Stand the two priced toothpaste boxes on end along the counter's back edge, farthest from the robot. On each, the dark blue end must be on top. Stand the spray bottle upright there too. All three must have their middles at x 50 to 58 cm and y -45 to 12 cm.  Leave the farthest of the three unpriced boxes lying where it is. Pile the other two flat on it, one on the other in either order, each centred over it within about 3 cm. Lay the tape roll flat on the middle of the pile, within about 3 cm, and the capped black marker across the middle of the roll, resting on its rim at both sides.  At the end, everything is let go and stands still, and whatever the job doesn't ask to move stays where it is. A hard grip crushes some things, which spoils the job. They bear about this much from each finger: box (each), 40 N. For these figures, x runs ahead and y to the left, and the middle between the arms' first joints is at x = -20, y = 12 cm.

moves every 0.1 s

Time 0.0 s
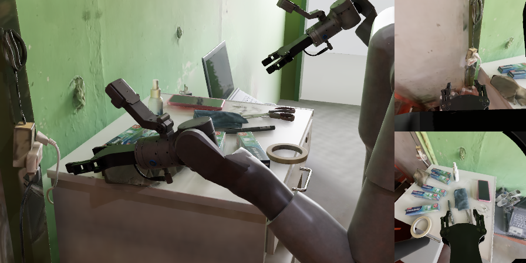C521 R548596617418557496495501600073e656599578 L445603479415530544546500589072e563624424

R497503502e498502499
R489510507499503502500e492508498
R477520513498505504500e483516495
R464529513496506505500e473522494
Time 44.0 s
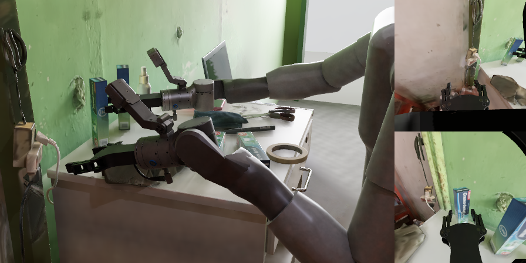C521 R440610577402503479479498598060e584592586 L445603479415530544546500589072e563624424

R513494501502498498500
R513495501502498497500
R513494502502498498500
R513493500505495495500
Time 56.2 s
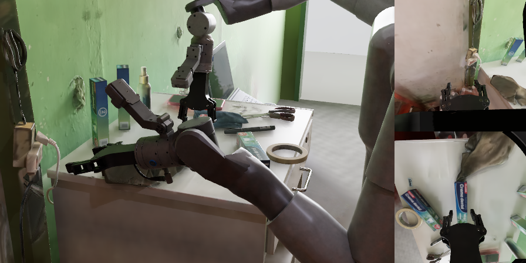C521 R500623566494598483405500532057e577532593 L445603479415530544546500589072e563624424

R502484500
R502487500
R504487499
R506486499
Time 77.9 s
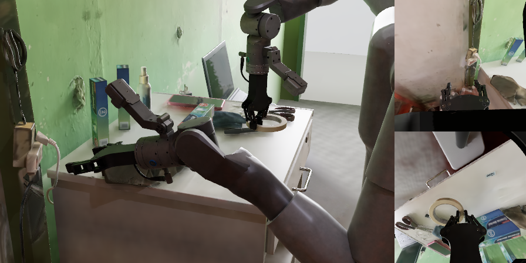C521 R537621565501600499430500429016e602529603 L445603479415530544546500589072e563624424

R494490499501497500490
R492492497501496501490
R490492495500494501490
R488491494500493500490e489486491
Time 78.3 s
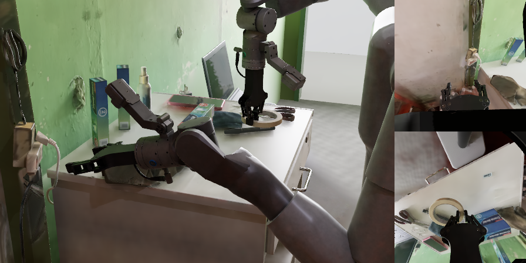C521 R535618563501600499435500424016e599527602 L445603479415530544546500589072e563624424

R488491494500493500490e488485490
R488490496501493501490
R490492496500495501490
R489493496500495500490
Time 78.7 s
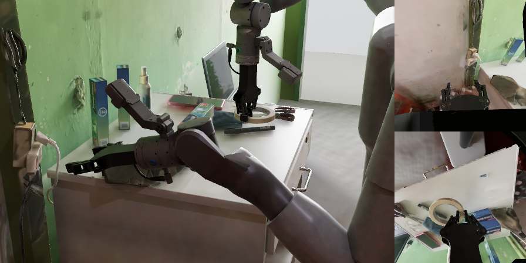C521 R530615561501600500443500418016e595523599 L445603479415530544546500589072e563624424

R487494496500494500490
R486494495500493500490e488490489
R486494495500493500490e488489489
R486493497501494501490
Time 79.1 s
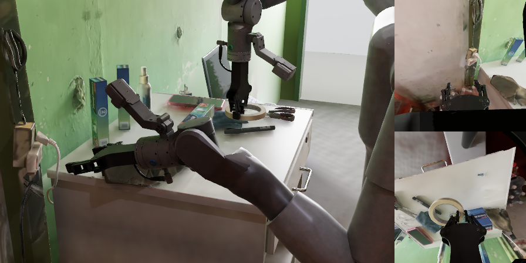C521 R525613559501600500451500413016e590520595 L445603479415530544546500589072e563624424

R487494497500495501490
R486494497500495500490
R485495497500495500490
R485495497500494500490
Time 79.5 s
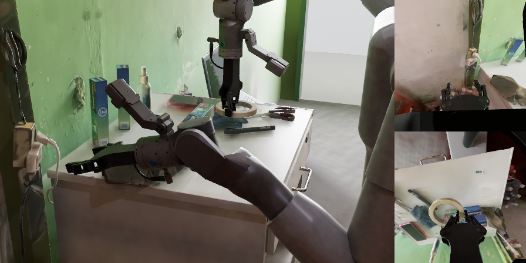C521 R520611558501600500458500409016e586519592 L445603479415530544546500589072e563624424

R485495497500494500490e489493489
R485495497500495501490e489492488
R486495499501495501490
R486495499501495500490
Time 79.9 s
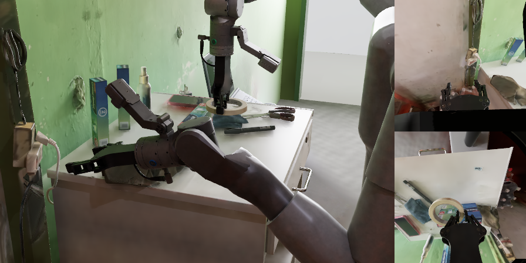C521 R514609557501600500465500406016e582517589 L445603479415530544546500589072e563624424

R485495497500496500490
R485495497500496500490
R485496497500495500490
R485496497500495500490
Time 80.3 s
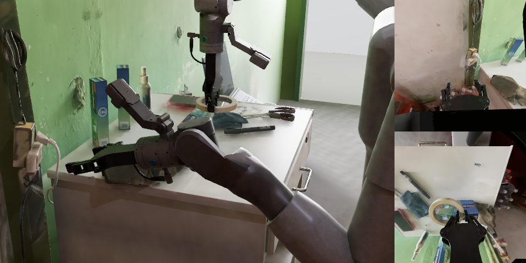C521 R510607557501600500471500404016e578518586 L445603479415530544546500589072e563624424

R485496498500495500490
R485495498500495501490
R486496497499496501490
R488496497499497500490
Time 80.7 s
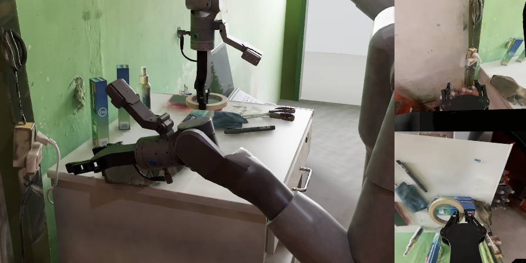C521 R503605556501600500478500402015e574519583 L445603479415530544546500589072e563624424

R491498498500497500490e493497491
R492499498e494498492
R492500501501497500490
R491501500500497500490
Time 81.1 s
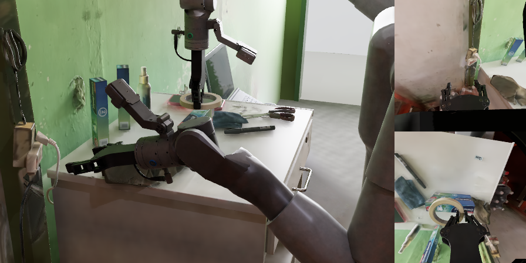C521 R500605556501600500482500402015e571519580 L445603479415530544546500589072e563624424

R493501498
R496503498
R498505499
R498505499500499500490
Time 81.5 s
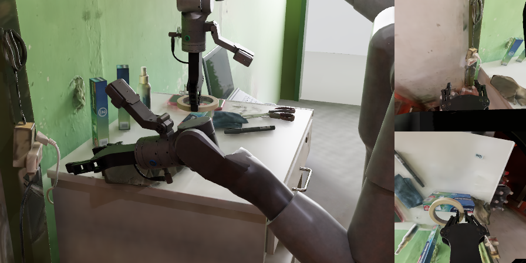C521 R499607556501600500483500401015e570520580 L445603479415530544546500589072e563624424

R498504499
R498504498
R499504498
R498504499
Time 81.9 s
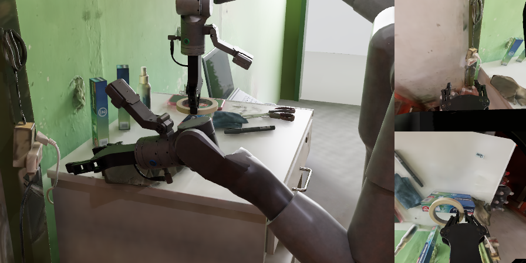C521 R499608556501600500484500401015e569521580 L445603479415530544546500589072e563624424

R498504499
R498504499
R499504498500499500490
R499504499
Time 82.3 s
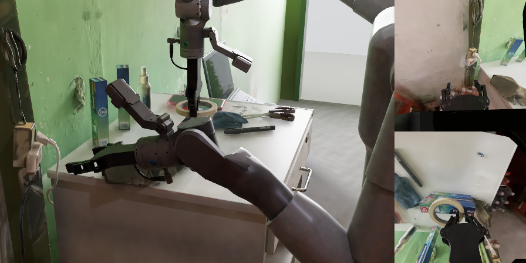C521 R498610556501600500484500401015e569522580 L445603479415530544546500589072e563624424

R499504499
R499504499
R499504499
R499502499
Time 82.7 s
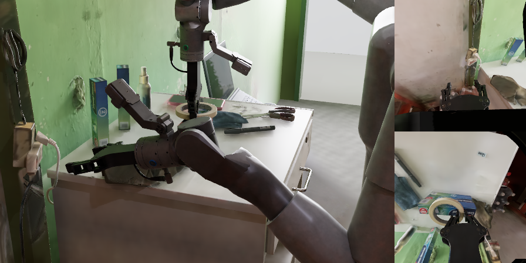C521 R498612556501600500485500401015e568523580 L445603479415530544546500589072e563624424

hold
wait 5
R500500499500500501519
R500500499500500500519
R501500500500500500516
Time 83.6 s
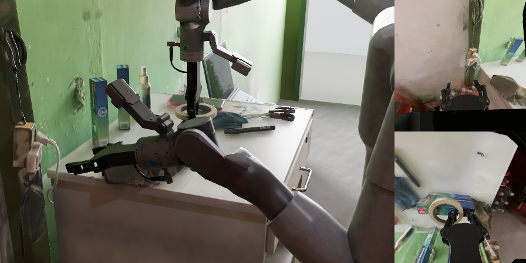C521 R498612555501600499485499401030e568523580 L445603479415530544546500589072e563624424

hold
hold
hold
hold
R501494500
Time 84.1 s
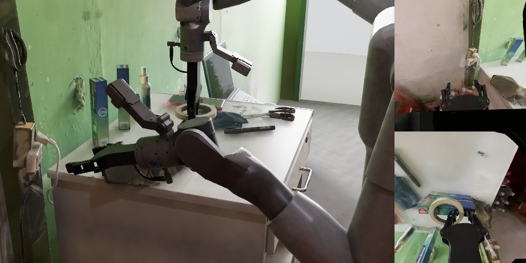C521 R498612555500600500484500401033e569523580 L445603479415530544546500589072e563624424

R501488500
R501485501
R501485502
R500485502
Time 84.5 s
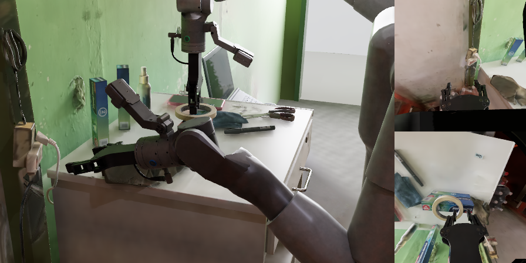C521 R499606555500600499484500401033e570520580 L445603479415530544546500589072e563624424

R500487502
R504489503500499501500
R508491505500498501500
R507493504
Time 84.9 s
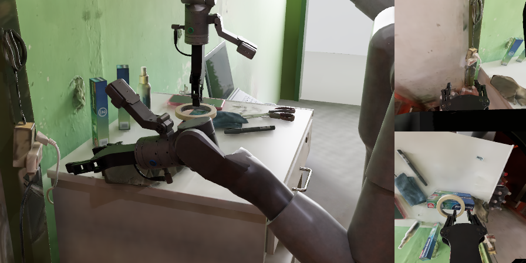C521 R500602557500600500486500401033e573518581 L445603479415530544546500589072e563624424

R508497503500498501500
R511500505
R513502506500498501500
R513502506500497502500
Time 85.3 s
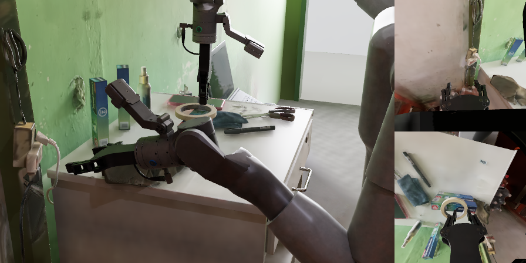C521 R505602559498600501489500401033e577518585 L445603479415530544546500589072e563624424

R512501504
R511502504499498501500
R511504505499498502500
R512505504499498501500
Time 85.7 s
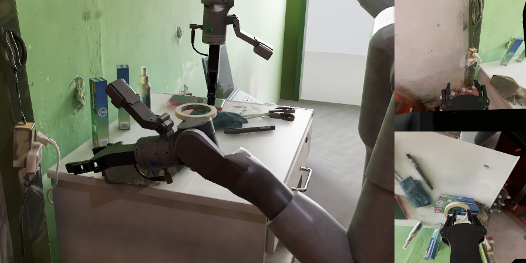C521 R510603562496600500491499400033e583519590 L445603479415530544546500589072e563624424

R513505504499498501500
R512505505500498501500
R512505505500498501500
R512505504499497502500
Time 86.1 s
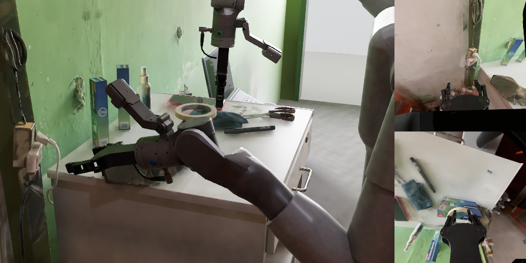C521 R514606564494600500495500400033e588521595 L445603479415530544546500589072e563624424

R512505505499498502500
R508503502
R507503503500499501500
R509505506500498501500
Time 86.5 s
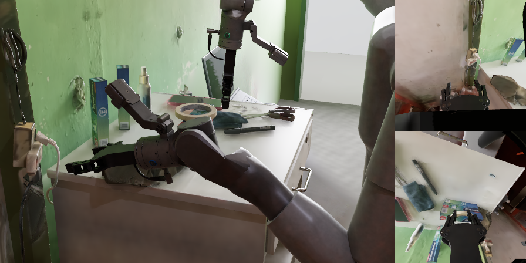C521 R518607566492600500497499400033e593524598 L445603479415530544546500589072e563624424

R511506506499497501500
R511506506499497501500
R512506506499498501500e514503506
R512506506499498501500e515502506
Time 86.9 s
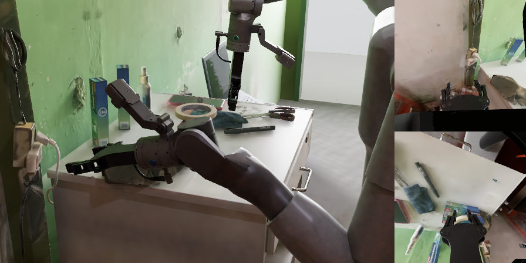C521 R522610569490600498500498400033e598526601 L445603479415530544546500589072e563624424

R512506508500498501500
R511506508500498501500
R508505504
R506505504499498501500
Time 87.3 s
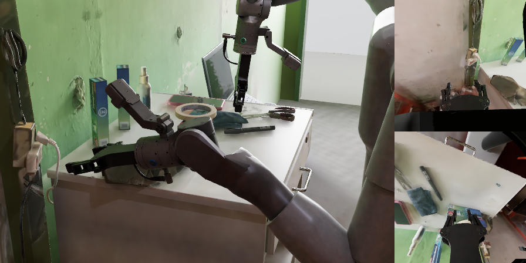C521 R526612572489599499503499400033e604529604 L445603479415530544546500589072e563624424

R507506507500497502500
R509507509500498501500e514506505
R509507508499498501500e514504504
R508507510499497501500
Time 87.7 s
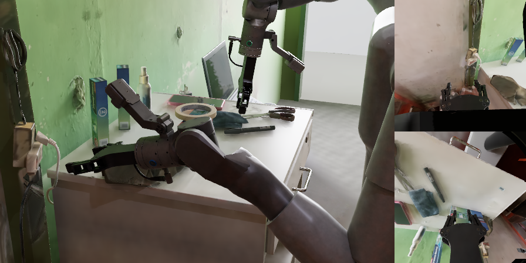C521 R529614576486599498507499400033e609532606 L445603479415530544546500589072e563624424

R509507510500497501500
R509507509500498502500
R509507508499498502500
R506505505e509501501
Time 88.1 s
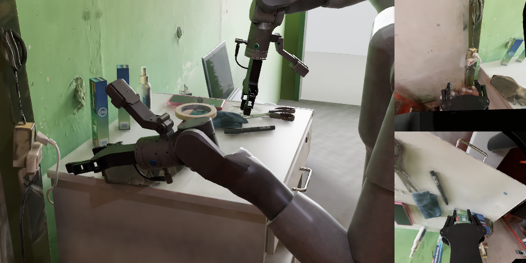C521 R532617580484599497510499401033e615537608 L445603479415530544546500589072e563624424

R504505506499498500500e507499500
R503505511500497501500
R504507513500498502500
R504508512500498502500
